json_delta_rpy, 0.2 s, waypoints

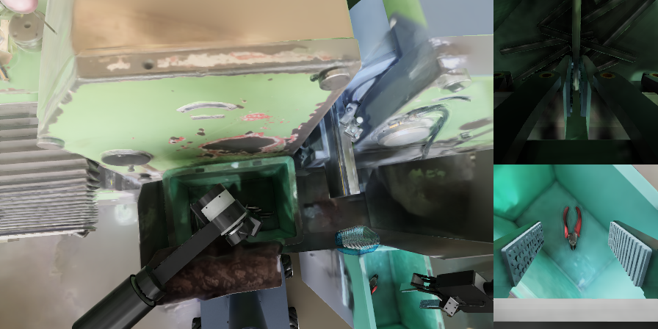R 183 -478 239, -28 30 -91, 71 70 1, 62. L 464 -7 199, 11 -6 -99, 55 84 1, 5. Camera 459 26 1037, 18 -6 -98, -8 -100 5

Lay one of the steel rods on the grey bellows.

{"right": {"position": {"x": 0.3, "y": -0.1, "z": -0.3}, "rotation": {"roll": -0.2, "pitch": 0.1, "yaw": 0.0}, "grip": 0.75}, "left": {"position": {"x": -1.1, "y": -0.3, "z": 4.1}, "rotation": {"roll": -0.1, "pitch": -0.1, "yaw": 0.9}, "grip": 0.00}}
